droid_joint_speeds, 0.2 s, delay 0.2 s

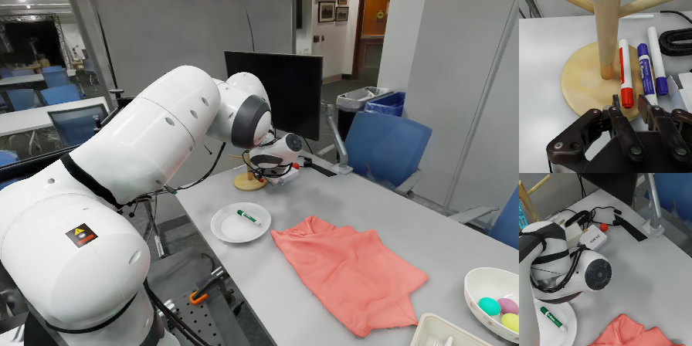R joints 23 64 18 -78 55 154 72, 597 531 51, 2 69 -72, 100 -3 -1, 30. Camera 93 -329 639, 43 75 -49, 85 -53 -6

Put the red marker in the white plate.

[0.04, 0.07, -0.01, 0.09, -0.01, 0.00, 0.03, 0.66]
